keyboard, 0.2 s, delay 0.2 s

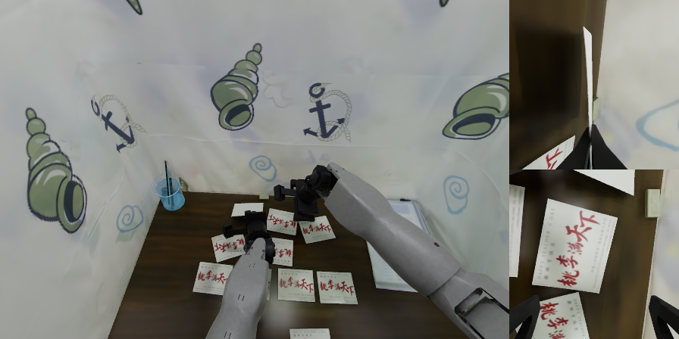R 134 718 465, -28 94 19, 0 -20 98, 90. L -3 750 457, -9 50 86, -7 -87 49, 1. Base. Camera 808, 0 75 66, 100 0 0

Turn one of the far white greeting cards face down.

L> a6 f3 z11
